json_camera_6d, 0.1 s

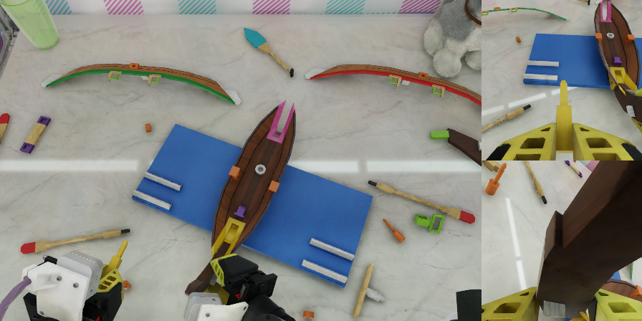R -39 173 629, -65 -41 64, 26 -91 -31, 32. L -174 150 542, 31 -50 81, 94 29 -18, 10. Camera 714, -2 -46 -89
{"right": {"position": [-0.039, 0.173, 0.629], "rotation": [-0.712, 0.036, -0.702, 0.262, -0.913, -0.312], "gripper": 0.032}, "left": {"position": [-0.174, 0.150, 0.542], "rotation": [0.145, -0.815, -0.561, 0.939, 0.292, -0.181], "gripper": 0.010}}

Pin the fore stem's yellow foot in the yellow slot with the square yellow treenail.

{"right": {"position": [-0.039, 0.173, 0.629], "rotation": [-0.712, 0.036, -0.702, 0.262, -0.913, -0.312], "gripper": 0.000}, "left": {"position": [-0.172, 0.153, 0.540], "rotation": [0.323, -0.806, -0.497, 0.902, 0.420, -0.096], "gripper": 0.000}}
